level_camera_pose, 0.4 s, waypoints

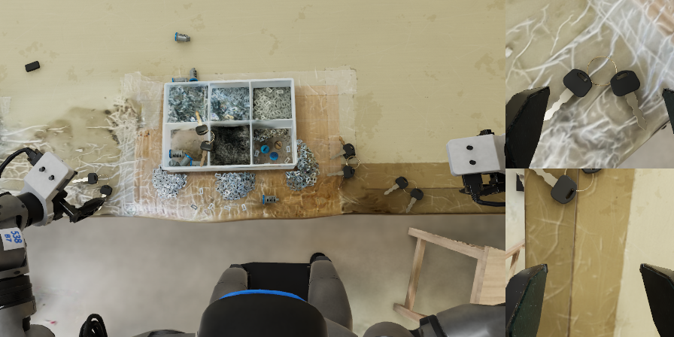R 303 622 124, -28 96 -4, -7 2 100, 55. L -329 652 109, 36 83 43, 77 -1 -64, 70. Camera 690, -5 98 21, 100 5 0
R576655281472596496493502600055 L418663277536583543577499436070

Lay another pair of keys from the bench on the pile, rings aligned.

R576656281471596496492502600055 L417664278539583540573499432037
